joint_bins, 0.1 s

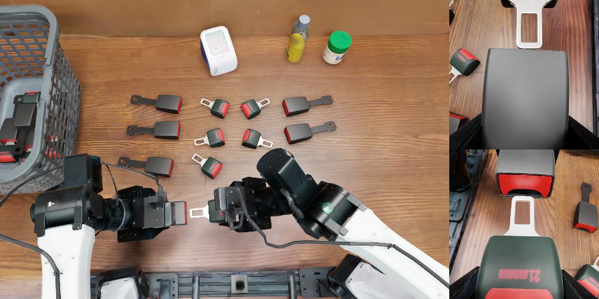R joints 44 67 51 -36 -33 -40, 156 33 199, 2 76 -65, 99 6 9, 51. L joints 9 59 55 -85 39 96, 151 163 196, 11 -63 -77, -99 -5 -10, 49. Camera 35 46 888, 35 -3 -94, -4 -100 1

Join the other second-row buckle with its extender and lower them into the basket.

128 128 128 128 128 128 77 128 128 128 128 128 128 77
